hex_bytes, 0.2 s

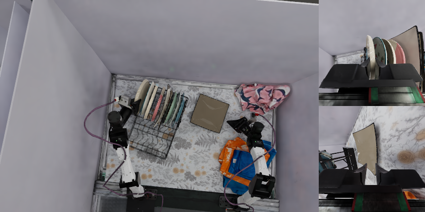R 460 1462 111, -46 57 68, 56 78 -28, 26. L -116 1152 208, 47 23 85, 87 -28 -41, 14. Camera 1533, 0 99 15, 100 0 0

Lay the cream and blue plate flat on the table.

800800800800800800B8681980D80080A8117EDFFF
